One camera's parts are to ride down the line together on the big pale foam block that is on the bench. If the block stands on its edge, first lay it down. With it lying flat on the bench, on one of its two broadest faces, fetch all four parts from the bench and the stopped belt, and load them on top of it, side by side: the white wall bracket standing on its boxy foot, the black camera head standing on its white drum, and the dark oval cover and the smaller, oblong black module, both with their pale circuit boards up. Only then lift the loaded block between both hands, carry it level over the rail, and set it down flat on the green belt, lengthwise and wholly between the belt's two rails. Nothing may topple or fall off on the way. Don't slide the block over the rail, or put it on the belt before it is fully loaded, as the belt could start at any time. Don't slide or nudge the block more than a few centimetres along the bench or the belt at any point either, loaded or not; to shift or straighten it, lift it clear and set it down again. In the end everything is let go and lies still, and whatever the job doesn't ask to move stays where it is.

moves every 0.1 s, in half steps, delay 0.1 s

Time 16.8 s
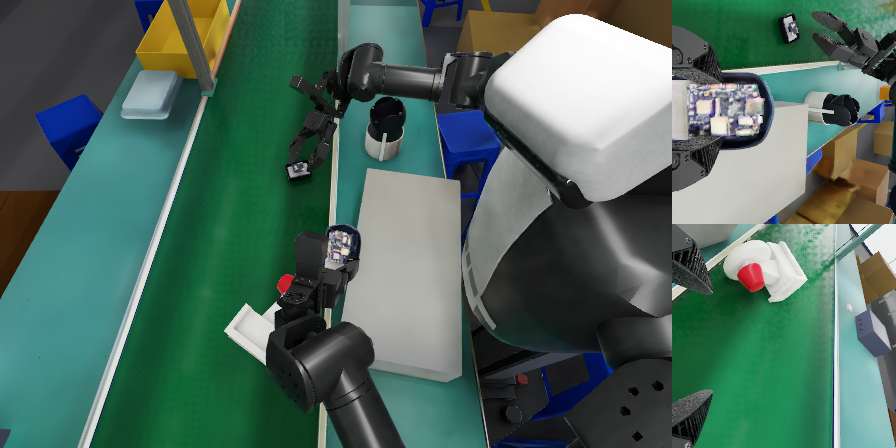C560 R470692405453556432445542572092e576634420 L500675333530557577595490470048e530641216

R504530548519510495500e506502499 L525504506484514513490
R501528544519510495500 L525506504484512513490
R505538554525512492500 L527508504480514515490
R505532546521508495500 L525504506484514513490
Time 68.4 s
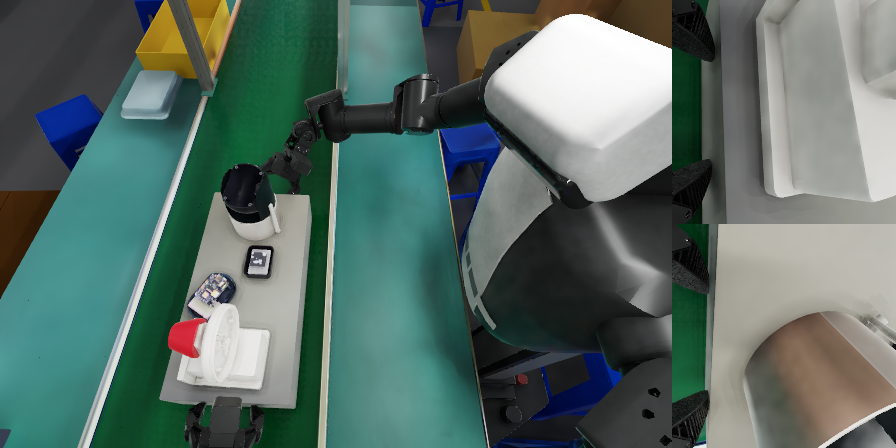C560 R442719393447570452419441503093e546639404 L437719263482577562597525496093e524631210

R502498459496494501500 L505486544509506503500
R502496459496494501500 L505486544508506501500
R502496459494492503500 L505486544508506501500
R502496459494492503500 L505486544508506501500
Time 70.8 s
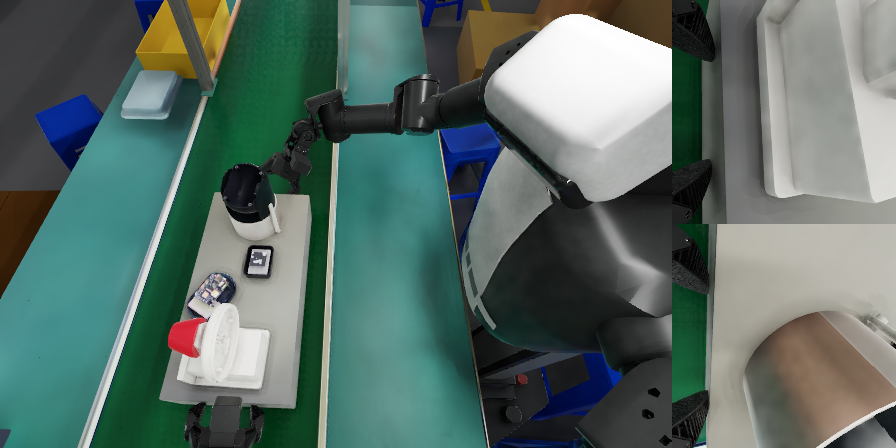C560 R442719393447571453419442503093e546639404 L437719263482577562597525496093e524631210

R502496459494492503500 L507486543509508503500
R502496459496492503500 L505486544508506501500
R502496459496492503500 L505486544506506501500
R502496459494492503500 L505486544506506501500
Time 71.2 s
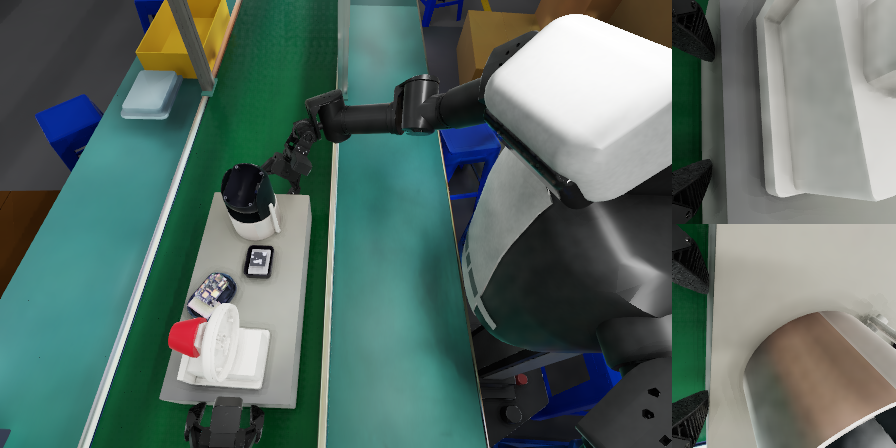C560 R442719393447571453419442504093e546639404 L437719263482576562597526496093e524631211

R502496459494492503500 L505486544508506501500
R502496459496492501500 L507486543509508503500
R502496459496492501500 L505486544509506503500
R502496459494492503500 L505486544508506501500
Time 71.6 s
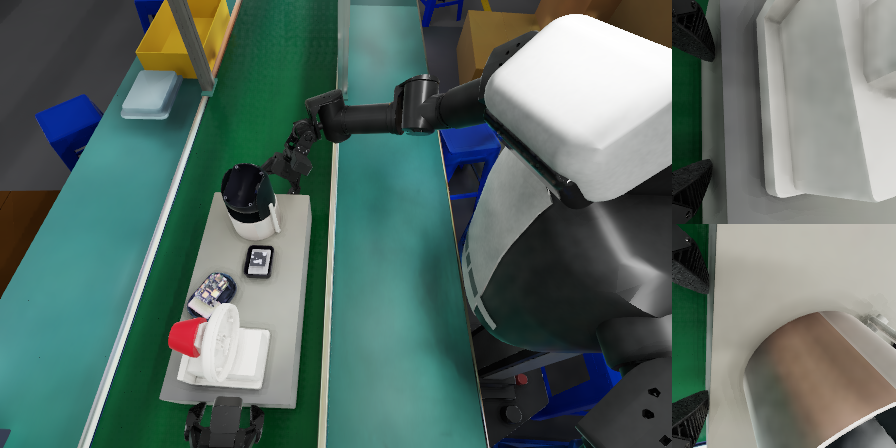C560 R442719393447571453419442503093e546639404 L437719263482576562597526496093e524631211

R502496459494492503500 L505486544506506501500
R502496459496492503500 L505486544506506501500
R502496459496492503500 L505486544509506503500
R502496459494492503500 L505486544509508503500
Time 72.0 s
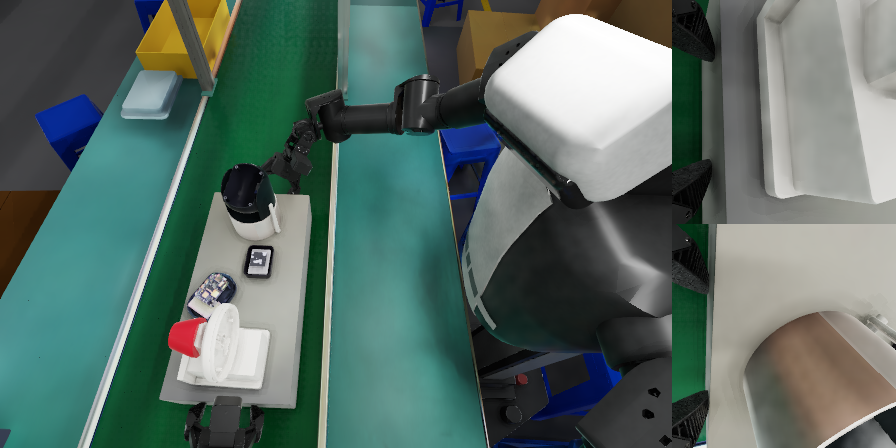C560 R442719393447571453419442504093e546639404 L437720263482577562597525496093e524631211

R502496459494492501500 L507486543509508503500
R502498459496492501500 L505486544506506501500
R500498460496492503500 L505486542506506501500
R500498460496492503500 L507486543508506501500
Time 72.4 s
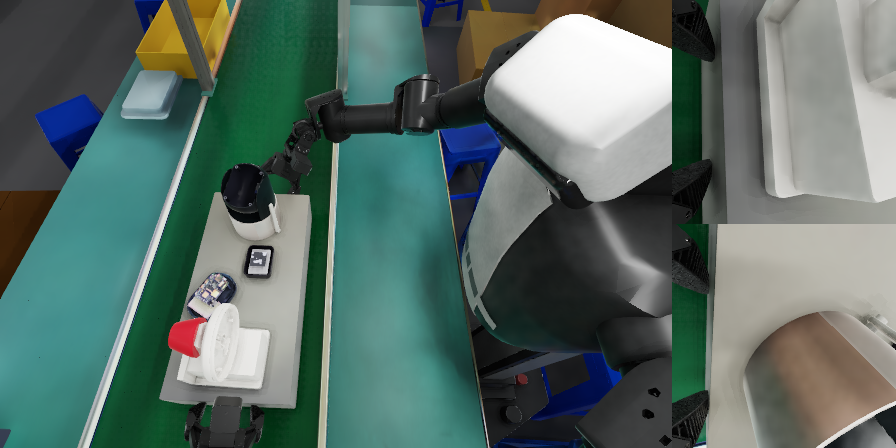C560 R442719393447571453419442503093e546639404 L437720263482577562597525496093e524631211

R501498457494492503500 L507486543509506503500
R502496459494492501500 L505484544509506503500
R502496459496492501500 L507484543508508501500
R502496459496492503500 L507486543508508501500
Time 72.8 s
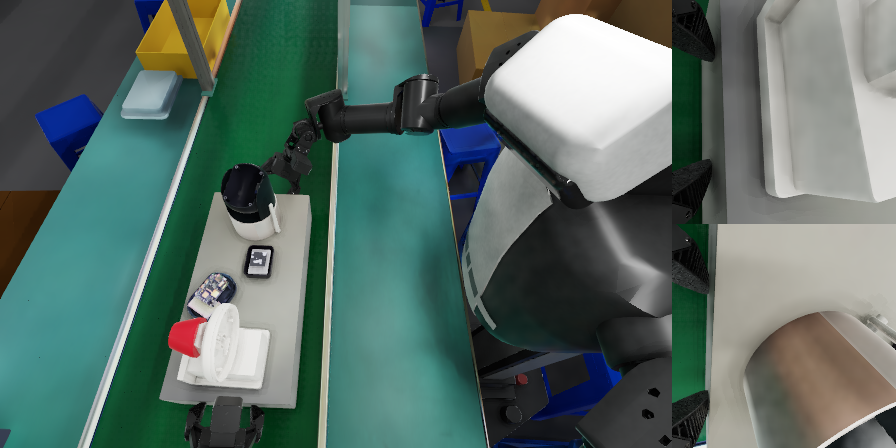C560 R442719393447571452419442503093e546639404 L437720263482577562597526496093e524631210

R502496459494492503500 L505486544508506501500
R502496459494492503500 L505486544506506501500
R502498459496492501500 L505486544506506501500
R502498459496492501500 L505484544509506503500
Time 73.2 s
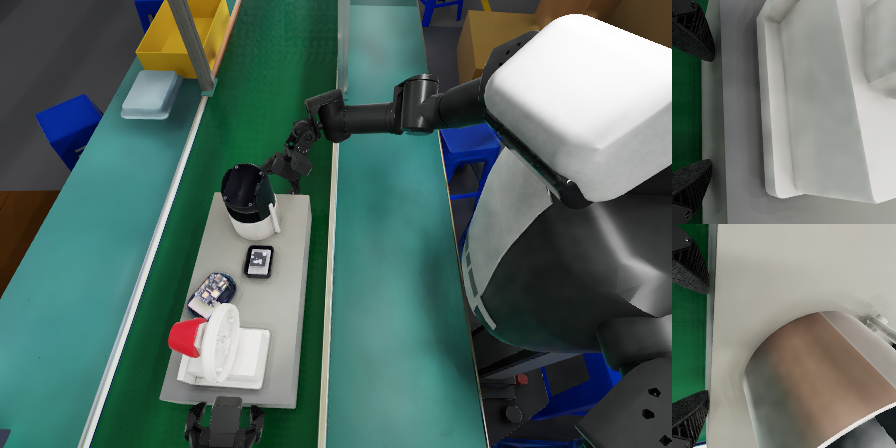C560 R442719393447570452419442503093e546639404 L437720263483577562597525496093e524631211

R502496459496492503500 L505484544509506503500
R502496459494492503500 L505486544509506503500
R502496459494492503500 L505484544509508503500
R502496459496492503500 L505484544508508501500
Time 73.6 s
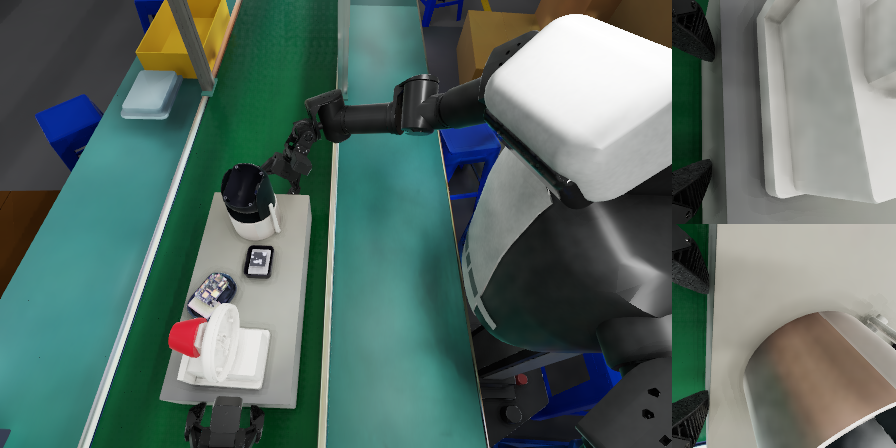C560 R442719393447570452419442503093e546639404 L437720263482577562597526496093e524631211

R502496459496492503500 L505486544506506501500
R502496459496492503500 L505486544507506503500e503510508
R502496459494492501500 L505486544509506503500
R502496459494492501500 L505484544508506501500
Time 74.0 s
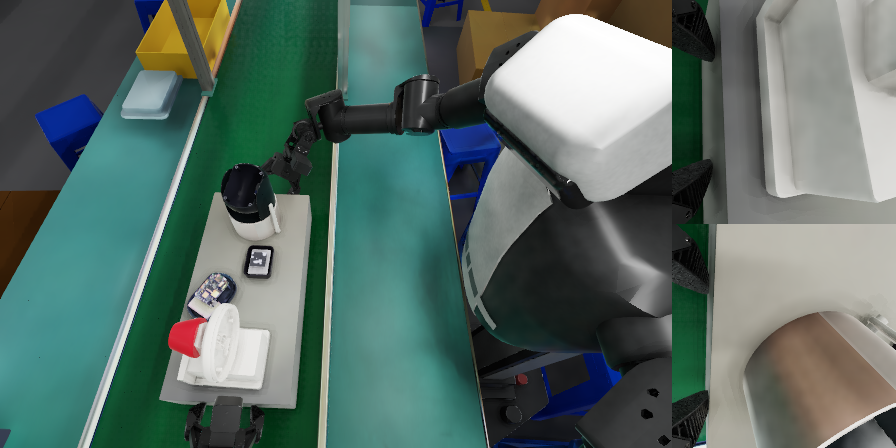C560 R442719393447571453419442503093e546639404 L437720263482577562597526496093e524631211

R502496459496492503500 L505484544508506501500
R502498459496492503500 L505486544508506501500
R502496459494492503500 L505486544508506501500
R502496459494492503500 L505484544509506503500
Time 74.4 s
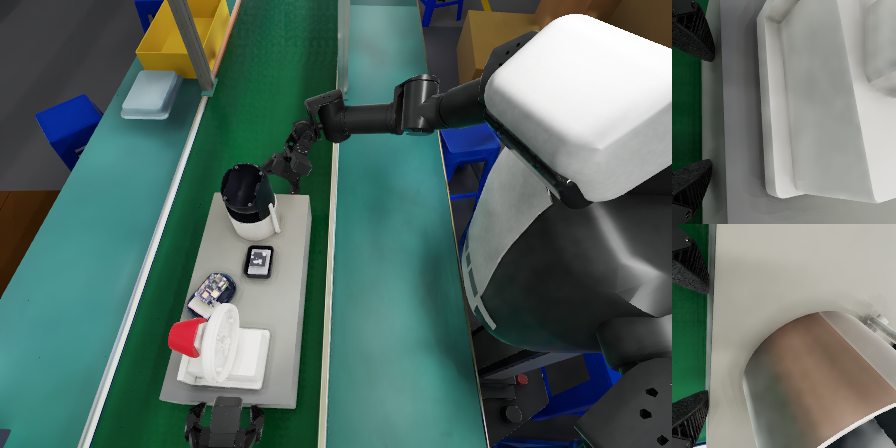C560 R442719393447571453419442503093e546639404 L437720263482577562597525496093e524632211

R502496459496492501500 L505484544509506503500
R502496459496492501500 L505484544509508503500
R502496459494492503500 L505484544506508501500
R502496459494492503500 L505486544506506501500
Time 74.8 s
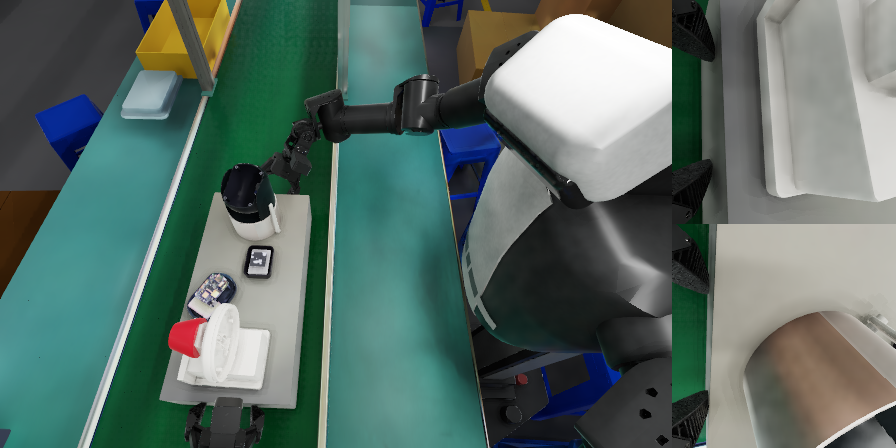C560 R442719393448571453419442503093e546639404 L437720263482576562597526496093e525632211

R502498459496492503500 L505486544506506501500
R501498469496494503500 L503488534506506501500
R499498480496496503500 L502492522504504501500
R499498492498498502500 L500494510502502500500
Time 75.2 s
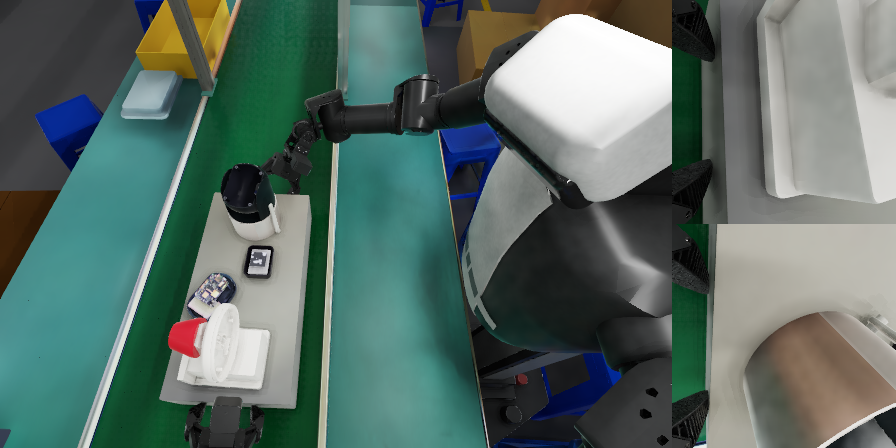C560 R442719393447570452419441503093e545638404 L437720263483577562597525496093e524632211

R498500502 L499496496500500500500
R499498520 L499496480
R500498536 L496496464
R505486558 L497488442
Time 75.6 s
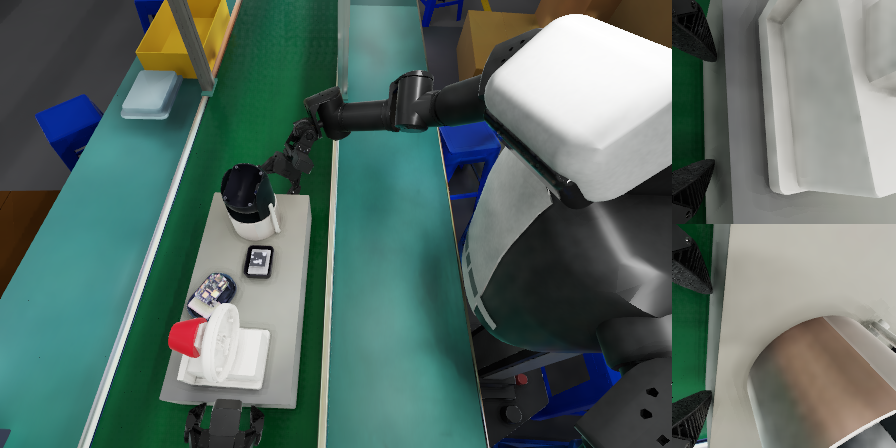C560 R442719394447569451420440502093e541635404 L437719261483577562597525495093e524631211

R508476562e478464516 L496478440
R509478557 L495474444
R507490531 L495482468
R506466527 L496458472
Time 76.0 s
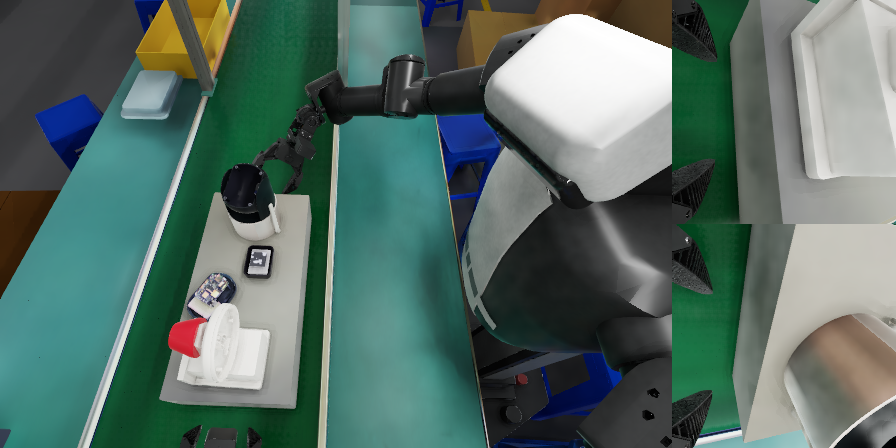C560 R444715404446570453420440503093e535628406 L438716251483577562597525495093e525629207

R507436533 L499430468
R499448535 L495446470
R496480515 L496480488
hold
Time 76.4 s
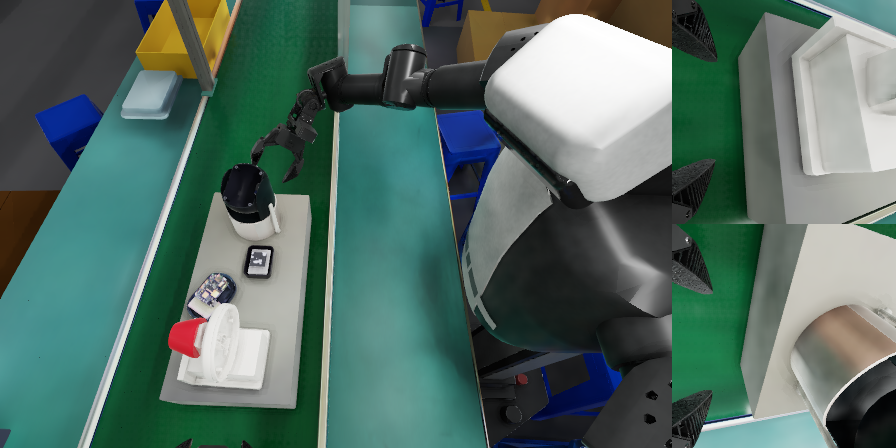C560 R445707409447569451420441503093e535624408 L437708246483577562597525496093e527626201

Re509506503
Re511508502
R490486500495506505500
hold
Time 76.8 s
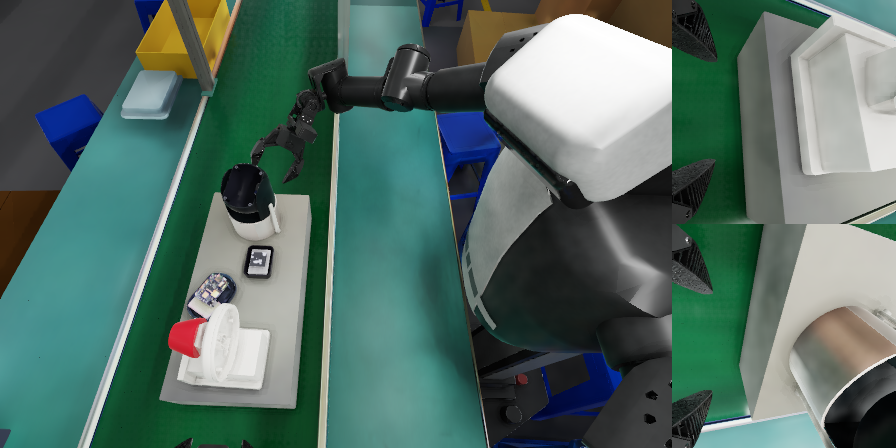C560 R444707409447569451420440503093e535624409 L437708246483577562597525496093e527626201

R506508499
R504504499
hold
hold
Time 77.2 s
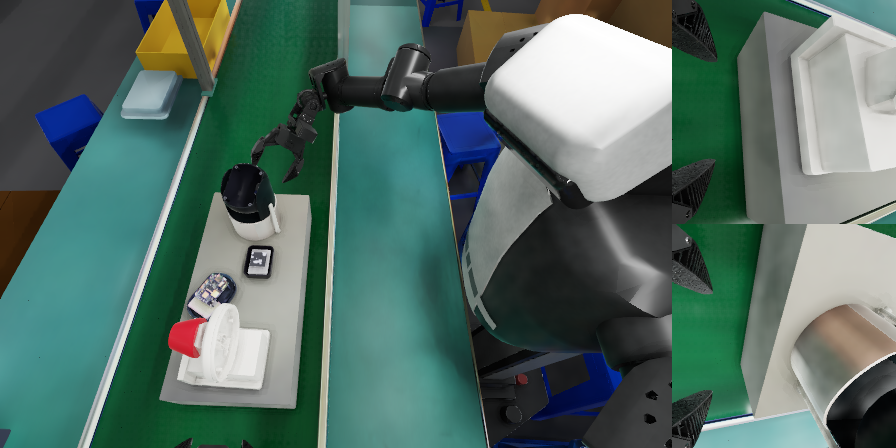C560 R445707409447569451420440504093e535624409 L437708246483577562597525496093e527626201

hold
hold
hold
hold
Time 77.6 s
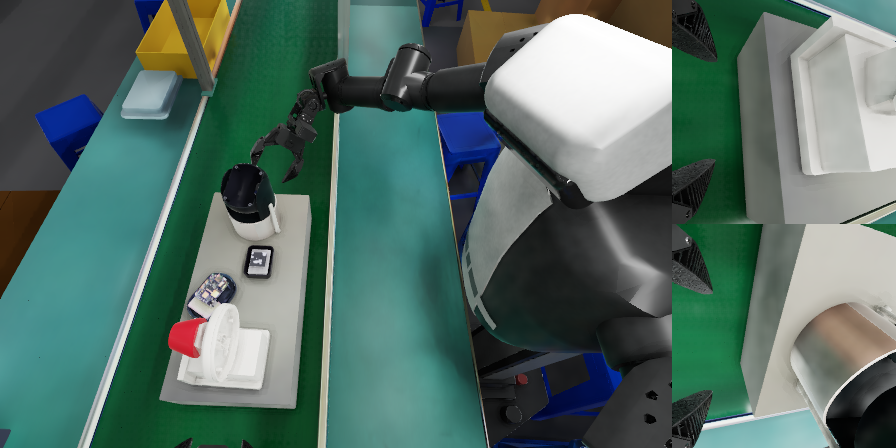C560 R445707409447569451420440504093e535624409 L437708246483577562597525496093e527626201

hold
hold
hold
hold
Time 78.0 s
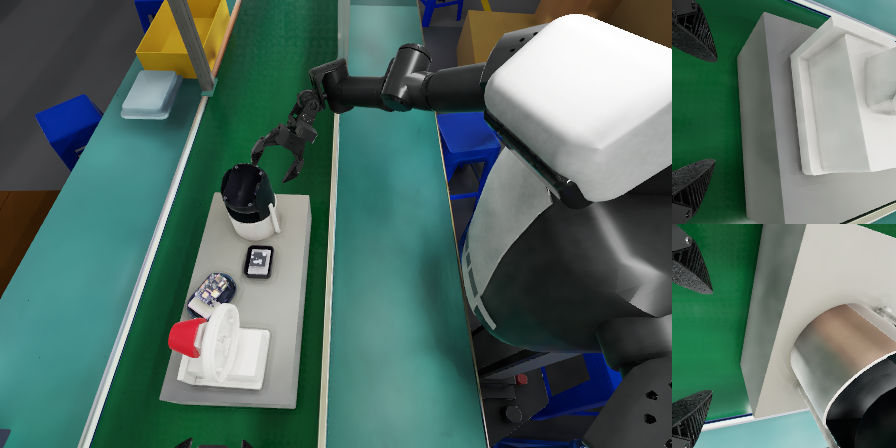C560 R445707409447569451420441504093e535624409 L437708246483577562597525496093e527626201

hold
hold
hold
hold
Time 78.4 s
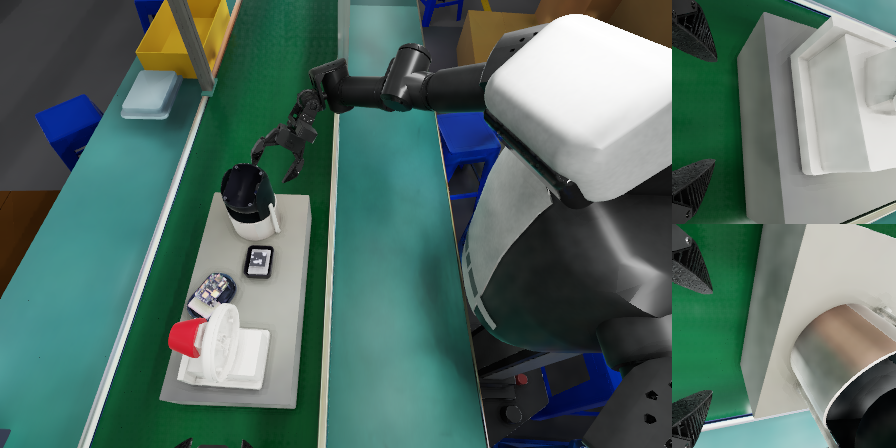C560 R445707409447569451420441504093e535624409 L437708246483577562597525496093e527626201

hold
hold
hold
hold
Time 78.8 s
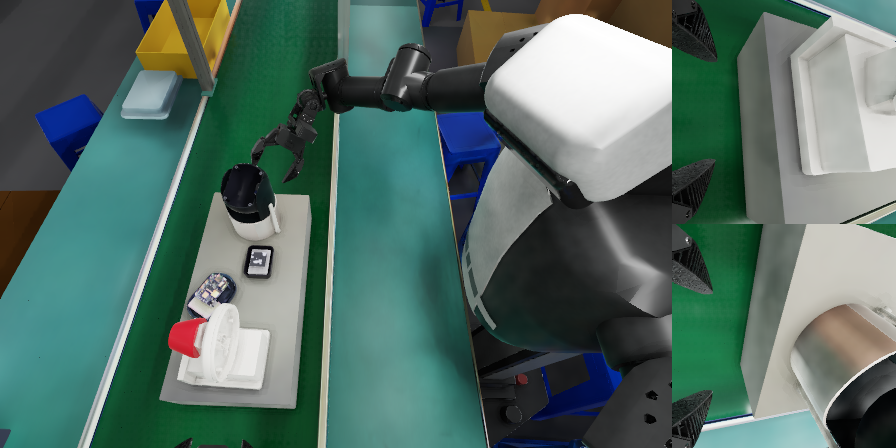C560 R445707409447569451420441504093e535624409 L437708246483577562597525496093e527626201

done
